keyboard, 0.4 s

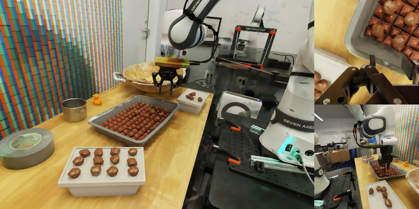R 69 309 780, 1 100 0, -100 1 3, 42. Camera 414, 4 43 90, 100 -9 0

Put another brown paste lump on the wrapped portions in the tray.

> d37 r2 w25 e1 x1
